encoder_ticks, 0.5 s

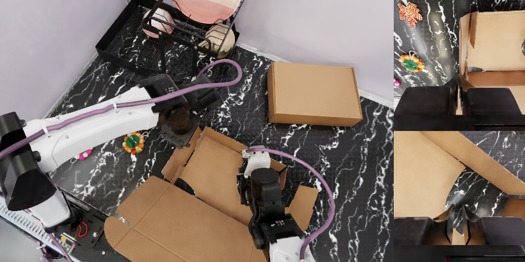R joints 35 95 43 3 2 0, 313 -92 20, 57 35 -74, 56 -83 3, 15. L joints -31 109 91 -65 -3 -28, 309 119 105, 15 -2 -99, -4 -100 2, 1. Camera 146 -20 750, 31 17 -94, 45 -89 -1
2445,3131,2543,2083,2069,2047,15,1700,3286,3088,1313,2013,1732,1

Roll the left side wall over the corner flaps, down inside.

2450,3135,2541,2075,2037,2038,16,1673,3320,3143,1288,1996,1696,0
